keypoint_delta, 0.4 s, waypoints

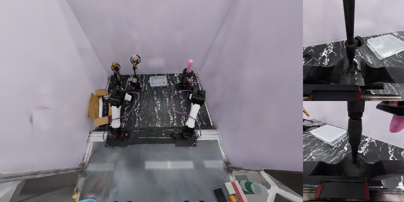R 320 930 757, -59 1 81, 81 1 59, 46. L -173 900 762, 28 1 96, 96 0 -28, 54. Camera 977, -2 87 50, 100 2 0

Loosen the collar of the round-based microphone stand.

R501501499507501508501502500 L500500500504500499496500501
